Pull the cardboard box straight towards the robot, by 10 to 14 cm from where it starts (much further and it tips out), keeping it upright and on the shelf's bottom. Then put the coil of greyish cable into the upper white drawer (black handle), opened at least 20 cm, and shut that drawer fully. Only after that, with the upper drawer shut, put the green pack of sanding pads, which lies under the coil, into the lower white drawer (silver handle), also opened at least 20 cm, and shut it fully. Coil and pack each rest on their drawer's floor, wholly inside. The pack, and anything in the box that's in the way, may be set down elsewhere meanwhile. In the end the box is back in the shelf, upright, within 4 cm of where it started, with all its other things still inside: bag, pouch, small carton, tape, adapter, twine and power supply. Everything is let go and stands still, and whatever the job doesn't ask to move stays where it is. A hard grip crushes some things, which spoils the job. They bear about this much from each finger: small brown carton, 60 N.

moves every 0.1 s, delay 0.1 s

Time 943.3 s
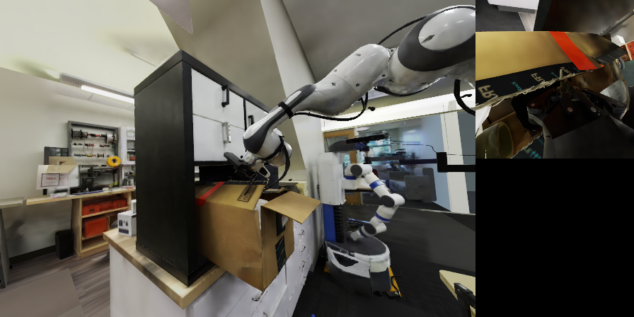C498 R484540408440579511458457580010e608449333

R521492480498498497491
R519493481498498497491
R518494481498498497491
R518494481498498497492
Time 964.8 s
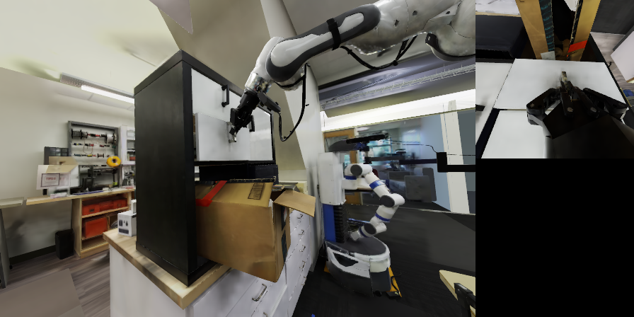C498 R497470403449578537443502418014e632433318

R543498469499501503490
R546498467499502503490
R547498467499502504490
R538498473500502504490
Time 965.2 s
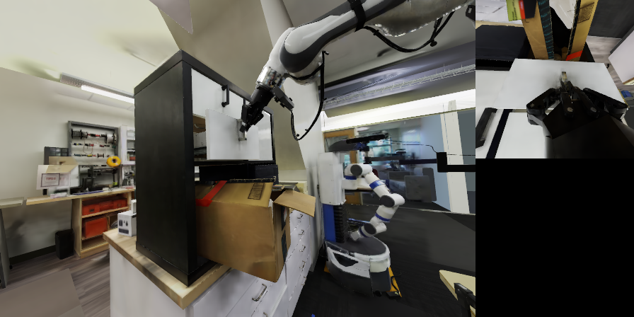C498 R508470396449578536444502417014e639430306

R537498473500502504490
R538498473500502504490
R530498478500501504490
R533498476500501504490
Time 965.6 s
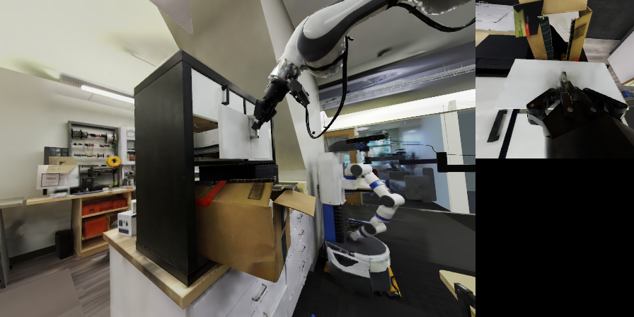C498 R518470389450578537443502418014e645429294

R536497474500500504490
R531497478500500503490
R533497476500500503490
R535497475500500503490
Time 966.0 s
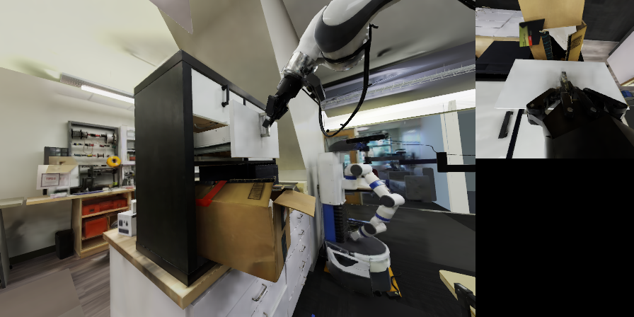C498 R528470382450578537442502418013e653430284

R533497476500500503490
R532497477499500503490
R524497483499500503490
R517497488499500503490
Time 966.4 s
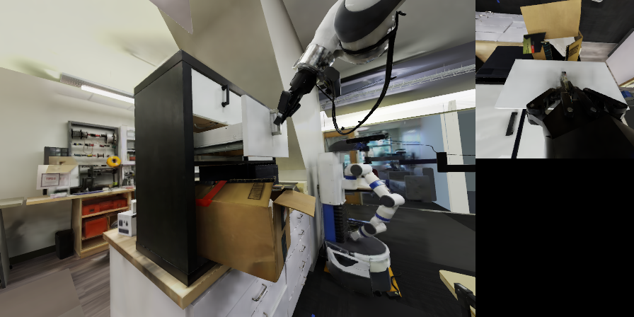C498 R536470376450578537442502418013e660433277

R510497493500500503490
R505497497499500503490
R502497499499499503540
R501497499499499503540
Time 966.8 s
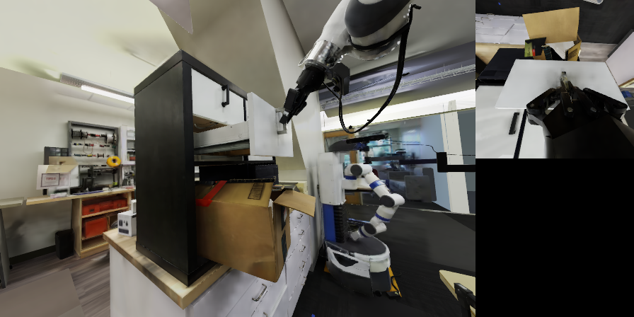C498 R539470374450578538442502419013e663434273

R501497499499499503540
R500499499500499502531
R498504498500498501518
R498506499500498500506
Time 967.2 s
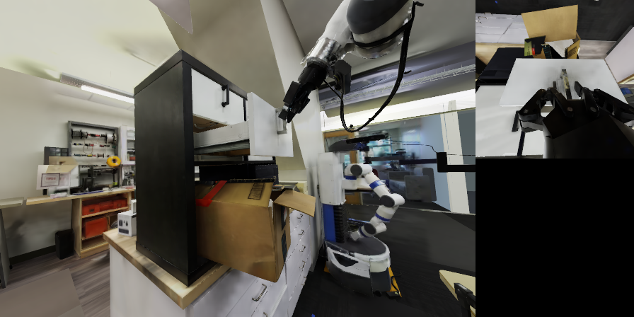C498 R540468374448577537442500419053e663434273

R499507500
R499506501
R499503501
R498501501
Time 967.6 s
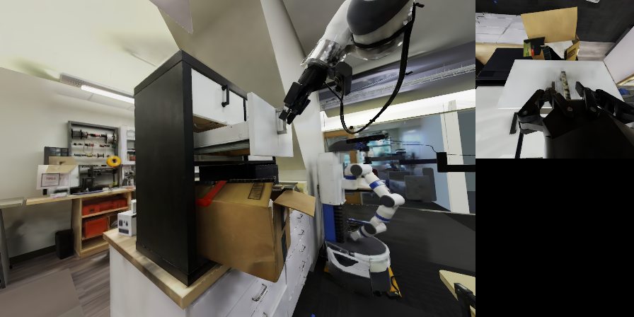C498 R540469373448577536443499418056e664434273

R498500501
R498499501
hold
R511496493
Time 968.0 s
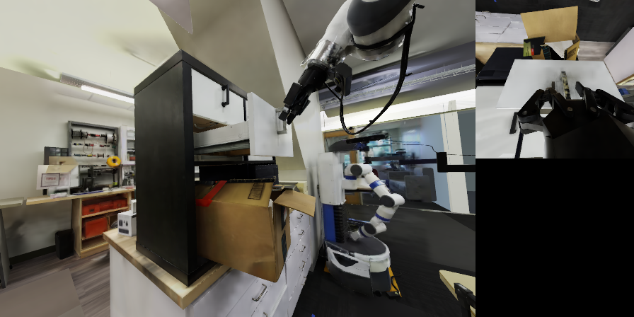C498 R540469373447577537443500418056e664435272

R523492484
R524492484
R535491481
R542493481499501500500
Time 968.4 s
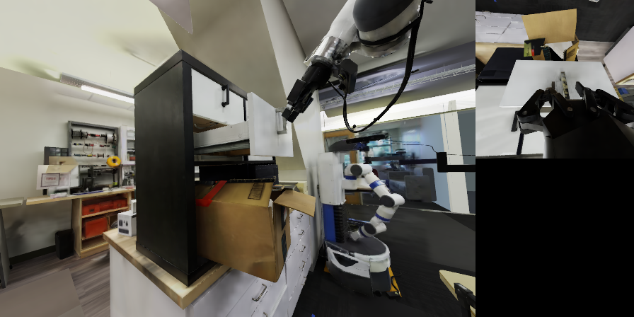C498 R543468371447576537443500418056e666436270

R544502496496502500500
R542510511494503500500
R538517523493504501500
R534520530492504501500
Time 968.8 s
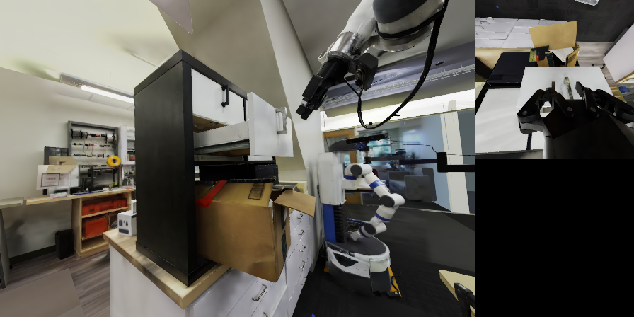C498 R554467371447577536441497419056e672439266

R531521532492504500500
R528520533492504500500
R518514524493502500500
R516515526493502500500
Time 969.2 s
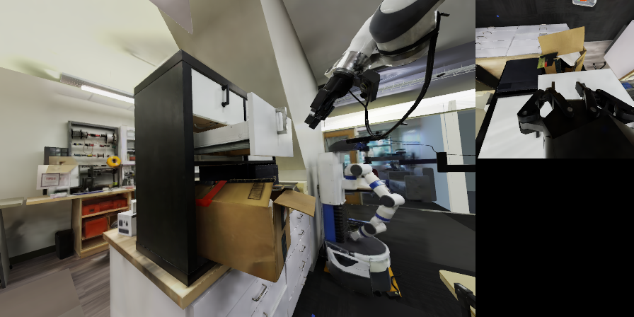C498 R564473381447578533438490422056e674439268

R517516530492503500500
R521518535491503500500
R516514528493502499500
R517515530493502499495
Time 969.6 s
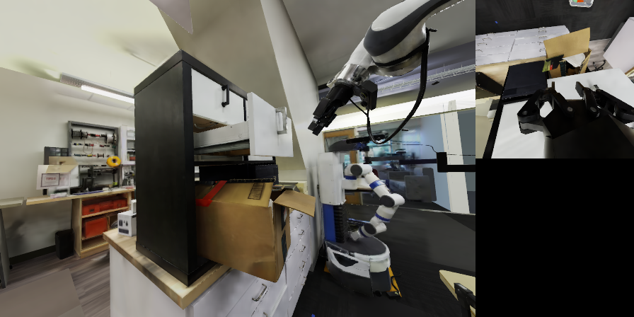C498 R571477388446579530436484425056e674437271

R518514532492503499495
R522515536491503500495
R516510530493503500500
R512513533492501500500
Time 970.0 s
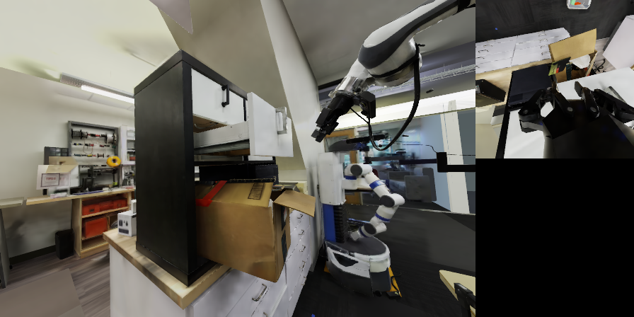C498 R577483396446580526434479428051e673435276

R508517536490500501500
R506517535490499501500
R498523537489496502500
R488527536488493503500
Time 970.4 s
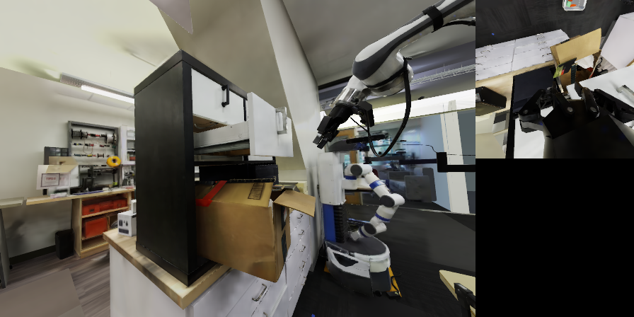C498 R582489403444580521434472430051e671433282

R483525531489492503500
R479528533489491503500
R477529534488491504500
R479526531489491504500
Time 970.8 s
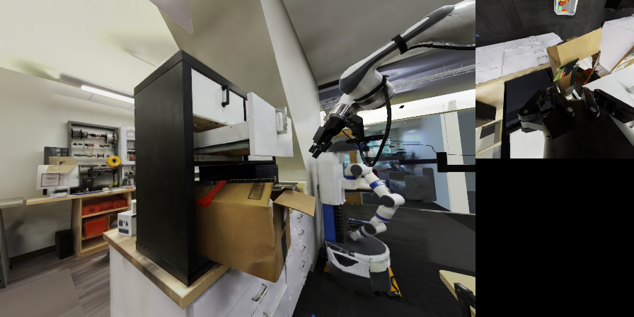C498 R579497410438578508441461429051e666430295

R479528534489491504500
R480528533490491503500
R481527532490491503500
R485519526493493501500
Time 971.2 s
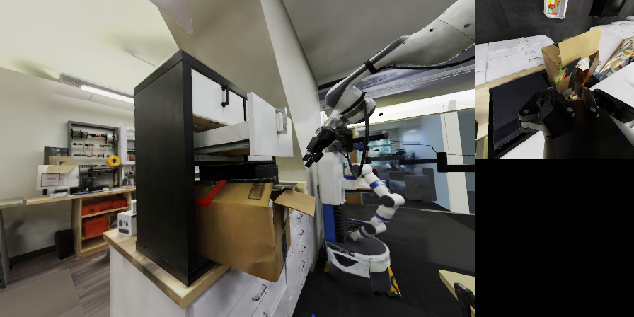C498 R574506416433574495451450429051e657429309

R487516524494494501500
R488513521494495501500
R489511518494495501500
R492511517495495501500
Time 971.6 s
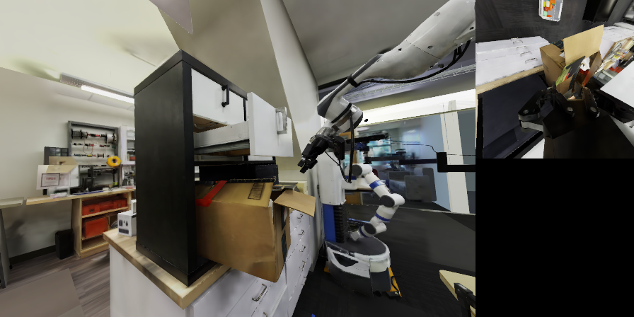C498 R570512420431571487456444430051e649430319

R493510516496496500500
R494510516496497500500
R495509515496497500500
R496508514496497500500
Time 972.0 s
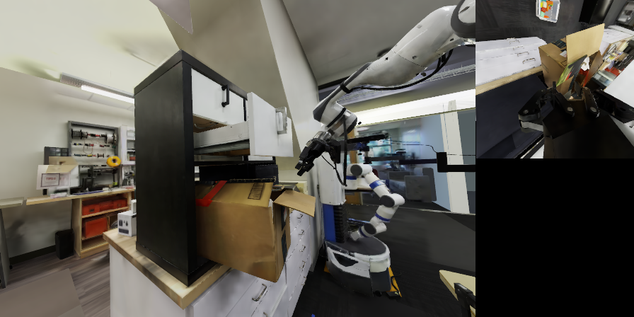C498 R568514422430570483459442430051e645431323

R497508514496497500500
R499507513497497500500
R500505511497498500500
R501504510498498499500
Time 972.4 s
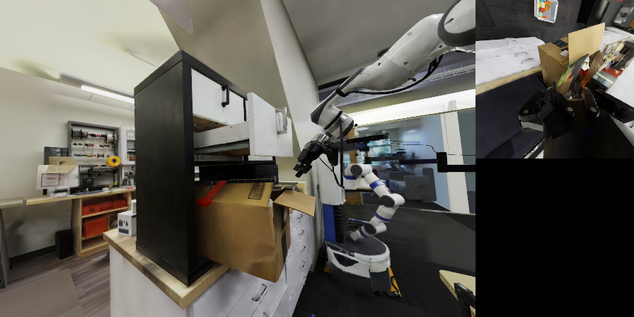C498 R566516424430568480461439430051e642433327

R501502509
R501501508
R502501507
R502503507
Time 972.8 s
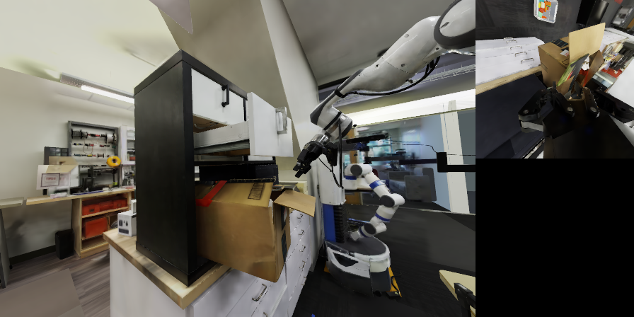C498 R566516424430568479462439430051e641433328

R501504506
R500503503
hold
hold
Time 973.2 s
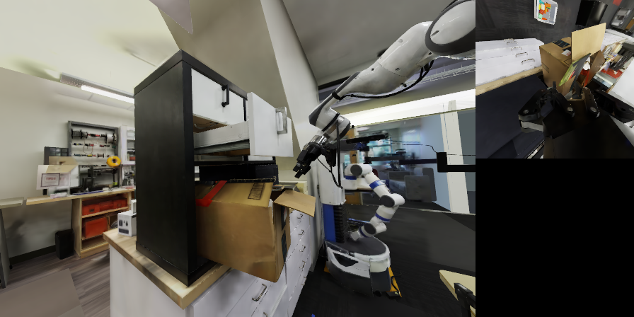C498 R567517427430568478462439431051e640434330

R501498498
R501498497
R501498497
R501498497
R501498497
R501498497
R501498497
R501498497
R498502497492499503500
R494506496485498507500
R491510500480498510500
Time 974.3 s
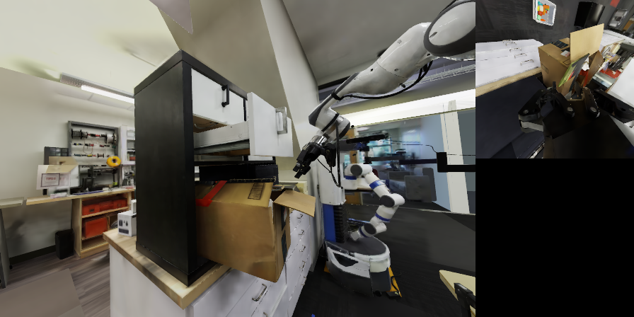C498 R566517425430567474463436433051e639435332

R487516509478498511500
R484521515477498511500
R482524516477497511500
R481523516477497511500
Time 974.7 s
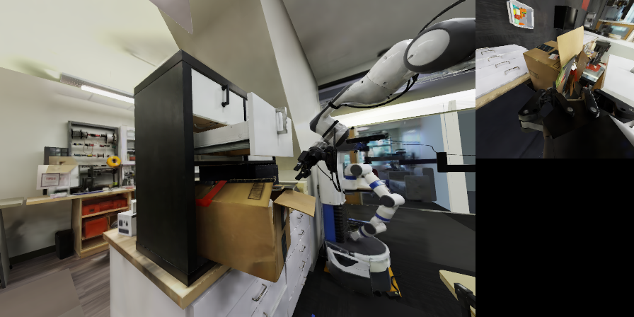C498 R565518422424551459473419449051e636440340

R481522515477497511500
R482519515477497512500
R482518514477497512500
R483517514477497512500
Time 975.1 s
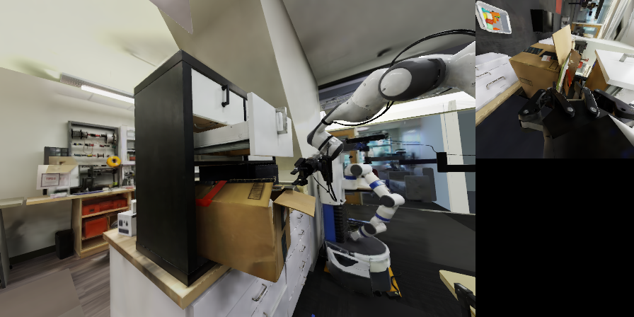C498 R561523422422531446484406470051e632450354

R484517514477497512500
R484516512479497511495
R484516510481498511495
R482513507486499508500
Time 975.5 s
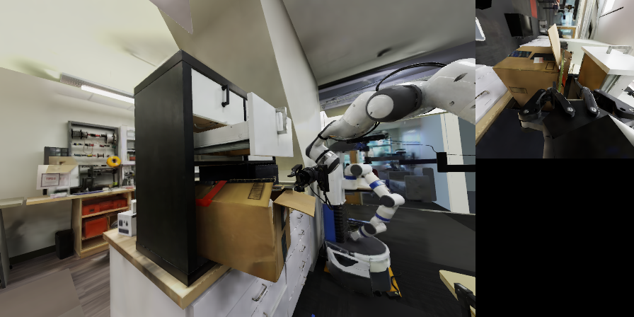C498 R558526423422509438495400492048e631461364

R481510504490500507500
R481506501494500504500
R483502500497501503500
R485501500499501502500
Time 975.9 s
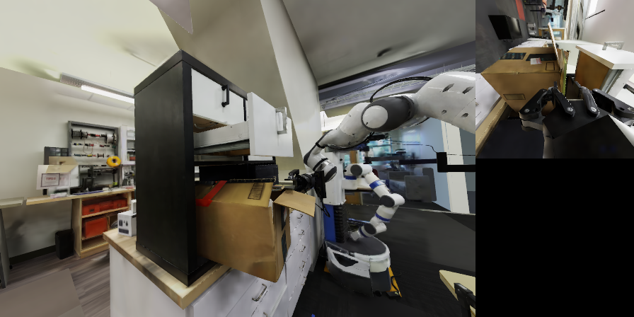C498 R553528421423499436500400502046e630467368

R488502503
R488503503
R487503502499503501500
R486504501499503501500
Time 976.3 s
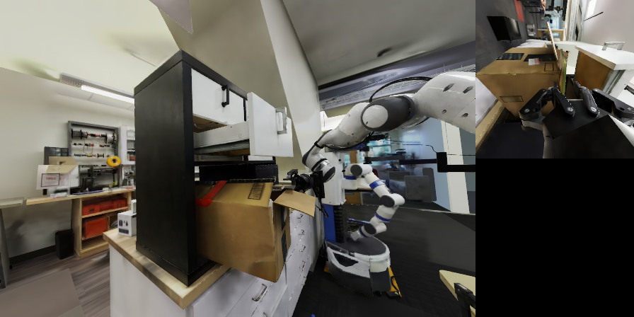C498 R552528420424498435501400503046e630467368

R484504500499503501500
R486504500500504501500
R488505502500504501500
R490505503500504500500
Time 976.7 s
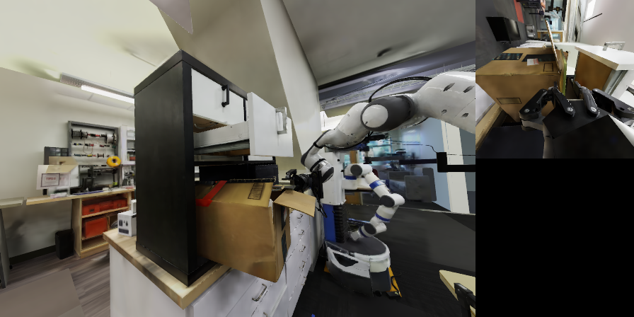C498 R550527419425497434501400503046e629467368

R492505504500505501500
R492505505500505501500
R492505505500505501500
R494504502499504500500
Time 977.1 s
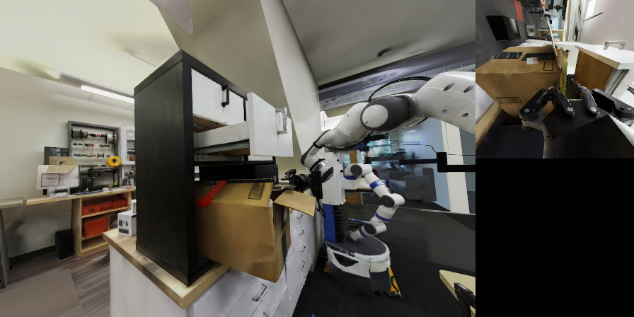C498 R549527419424497435501400503046e629467368

R496504500
R498502499
hold
hold
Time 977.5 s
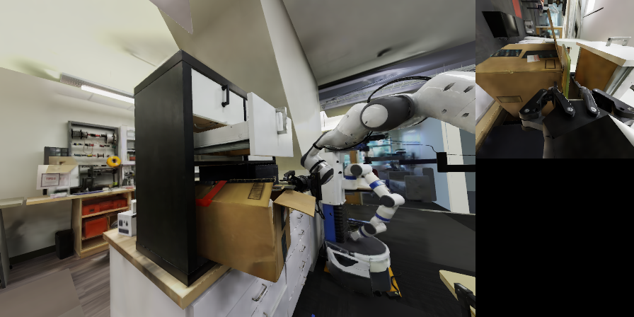C498 R547529419422496437501400504046e628467368

R501498500
R501498500
hold
hold
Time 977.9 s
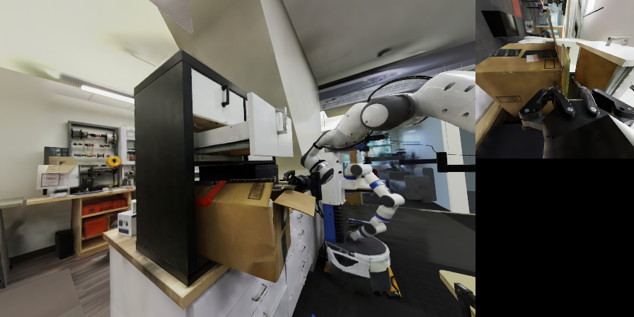C498 R547528420422496438502400504046e628467367

hold
R501502500
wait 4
R500501500501499500460
R500501500501499500460
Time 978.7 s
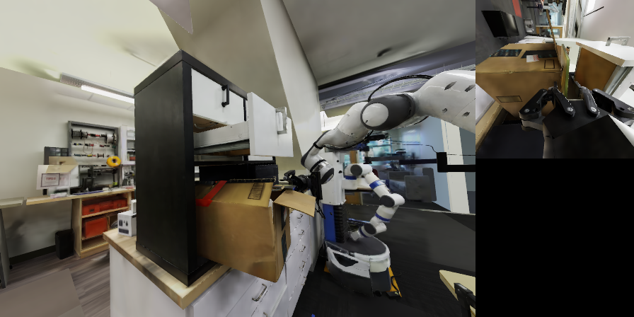C498 R547528420422496438501400504045e628467367

R500501500501499500460
R500501500500499500472
R501501500500499500487
R501501501500499500493
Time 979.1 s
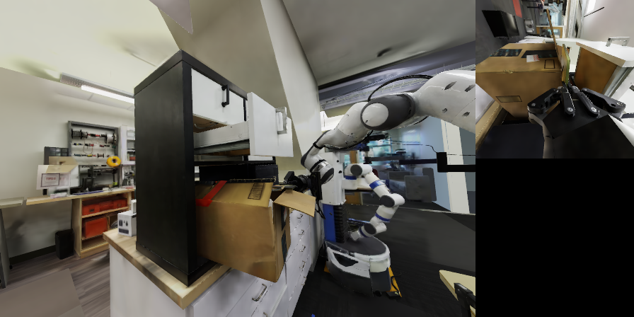C498 R547528419422497438502400504008e628467367

R501501501500499500493
R501501501500499500493
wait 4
R504494503
R507488505
R511482507
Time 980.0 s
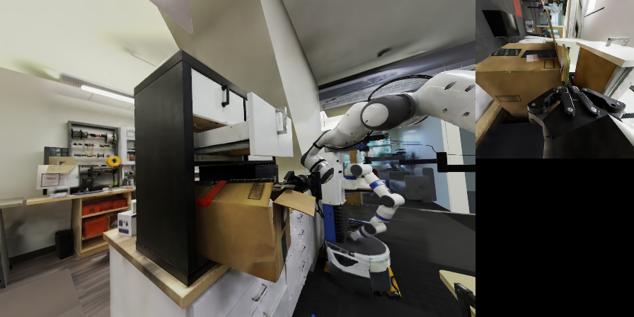C498 R547528420422497438502400503008e628467367

R513478509
R517477513503501497493
R519477515507503494493
R522478518513505490493
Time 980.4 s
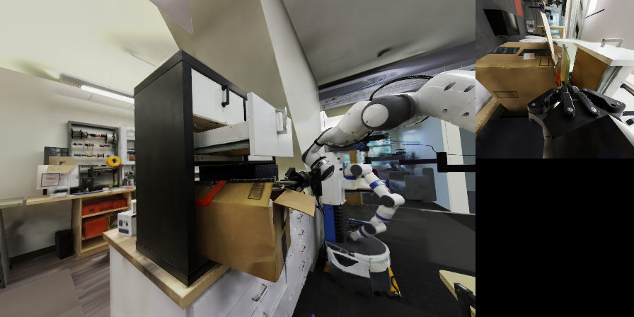C498 R551524423422498438502400500008e630466367

R524478520517507488493
R524478522520508487493
R524479521521508487493
R523482519522508487493
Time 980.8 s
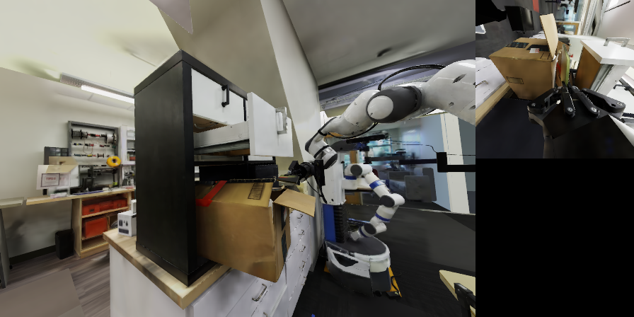C498 R558518431419516444491402484008e632460364

R522485518522508487493
R522487517522508487493
R523487516521508487493
R520481513519509488493
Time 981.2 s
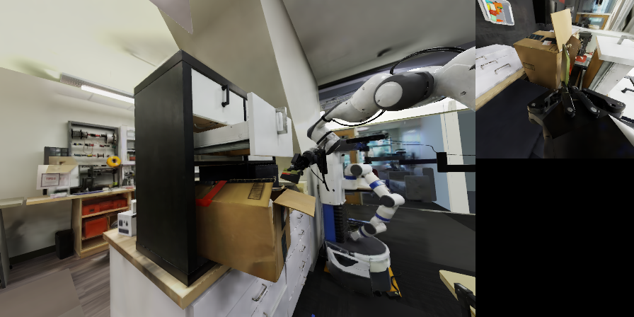C498 R565513440419539456476410463008e635452357

R517474510518509489493
R509458504514511489493
R502445500511512489493
R496433496508514489493
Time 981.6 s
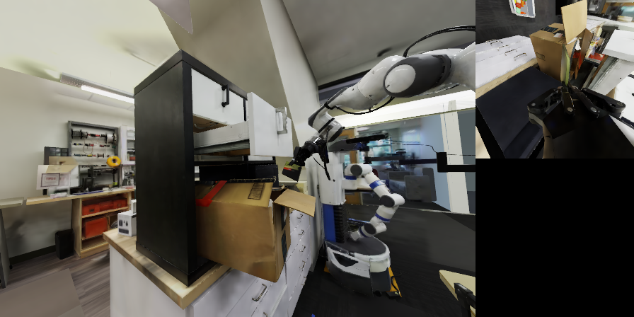C498 R569505447422556472463422450008e636445350

R494428495506515489493
R493426496505516490493
R493427498505516490493
R493427502506516489493
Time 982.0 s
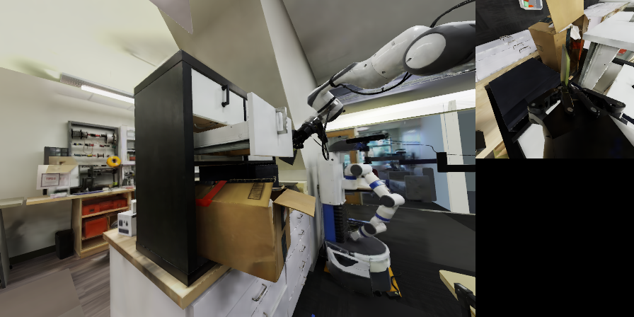C498 R566482448426566487448431450008e638438339

R492428504506516489493
R490429505506516489493
R489430506505516490493
R484438501503517492493
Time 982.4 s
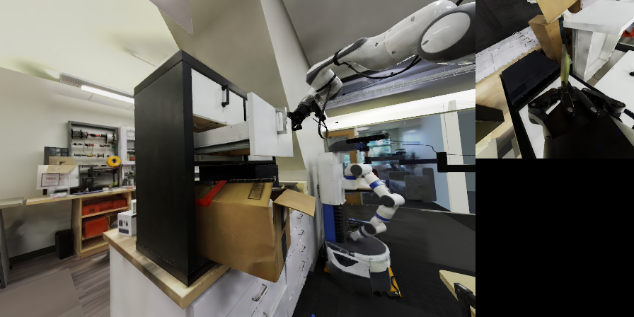C498 R564460449433574502434441454008e639435333

R480446495502518493493
R473463486499519495493
R467475479497520497493
R471485478497516499493
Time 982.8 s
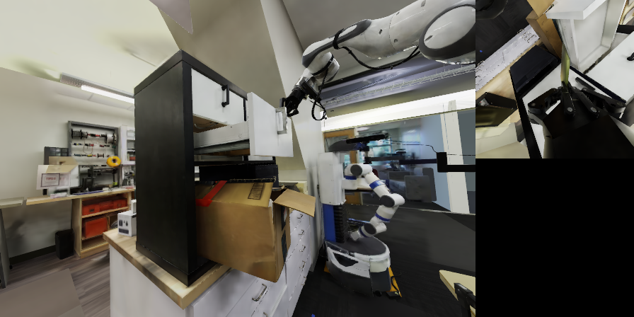C498 R559445448439578514424447464008e637435332

R472492473495515501493
R474497468494516502493
R474501465494516503493
R472503460493516503493
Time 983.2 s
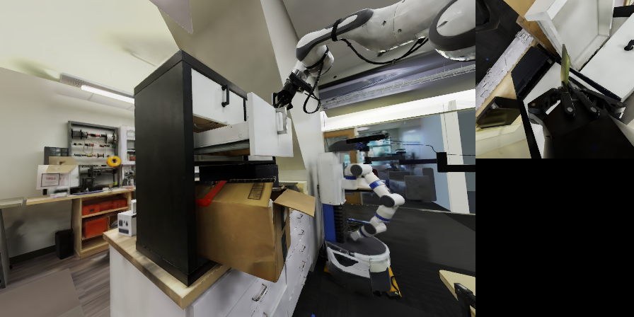C498 R548440442443579521418446481008e636434328

R471504456493516503493
R472504456493516503493
R472504456493517504493
R472504456493517504493
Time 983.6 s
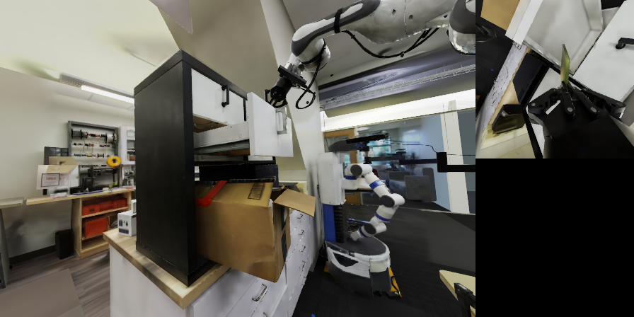C498 R537440432445580525417444498008e637432323

R473504458494516503493
R473504458494516503493
R473504459494516503493
R475504461494516503493
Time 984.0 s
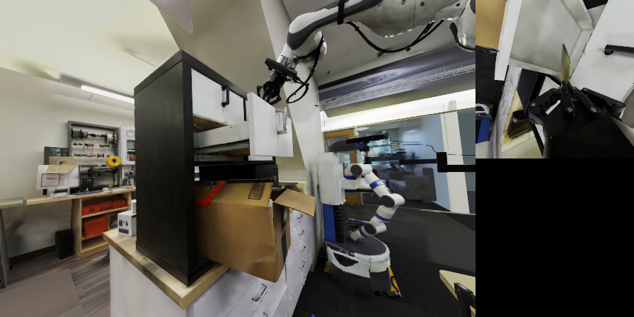C498 R527441422448580529420442515008e637431319

R483503470496512502493
R487503474497510502493
R490502478498509502493
R490502479498508502493
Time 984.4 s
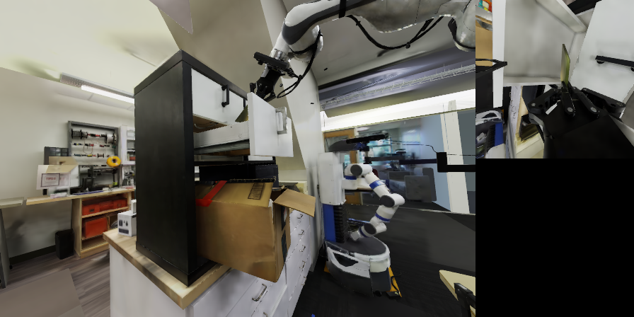C498 R520441414450581531423442527008e636431318

R491502479498507502493
R492502481498506501493
R494502484499506501493
R494502485499505501493
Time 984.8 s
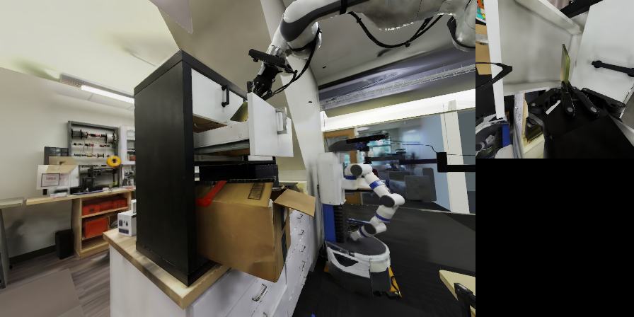C498 R516441410451581532426442534008e635431317

R494502486499505501493
R494501486499505501493
R495501487500505501493
R496501490500503500493
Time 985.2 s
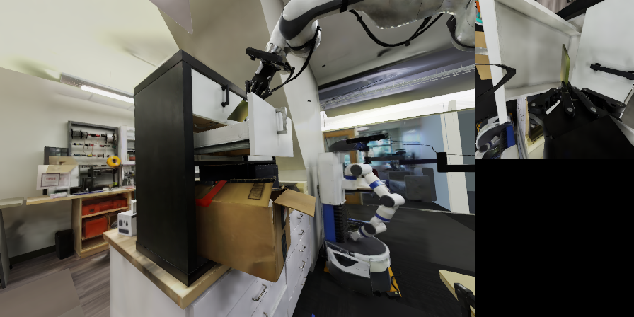C498 R515441408451581533428442538008e635431316

R498501492
R499501494
R500501494
R500501494
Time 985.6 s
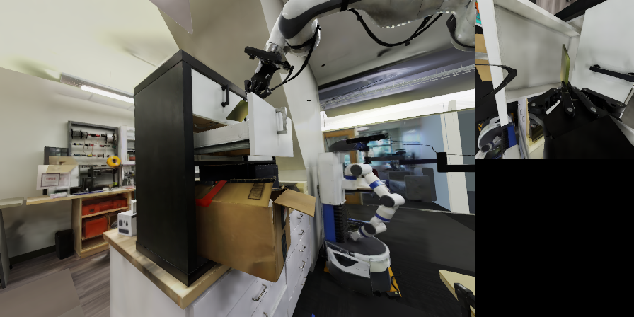C498 R514441407452581533428442539008e635431316

R500501494
R500501495
R502501497
R503501498
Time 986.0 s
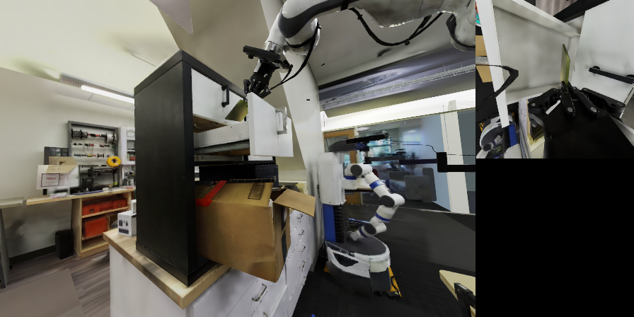C498 R513441406452581534429442539008e634431316

R503501499
R503500499
R502500500
hold
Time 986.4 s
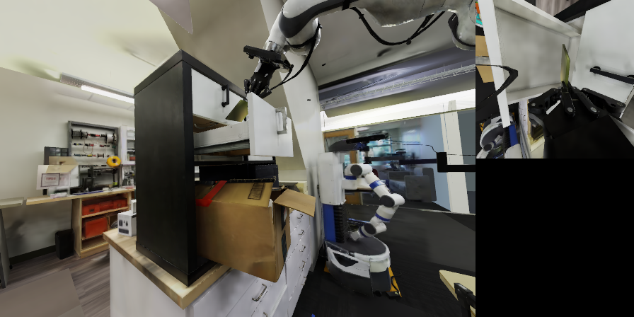C498 R514442405452581534429442539008e635431315

hold
hold
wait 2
R493512501498501499493
R487525501497503498493
